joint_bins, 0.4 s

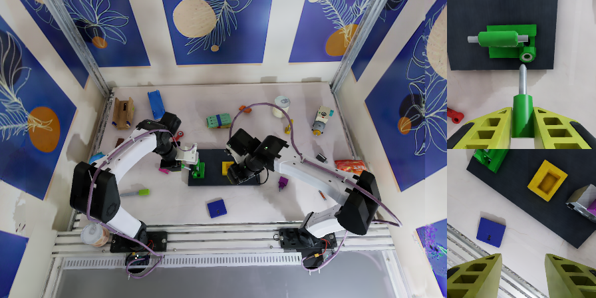R joints 51 82 70 -59 -4 20, 190 -60 154, 14 30 -94, 54 -82 -18, 37. L joints -23 90 69 -62 10 69, 262 165 104, 1 -19 -98, -100 2 -2, 16. Camera -169 -15 949, 51 1 -86, -2 -100 -2

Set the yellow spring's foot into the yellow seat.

84 101 99 139 102 73 103 127 130 127 128 128 127 0
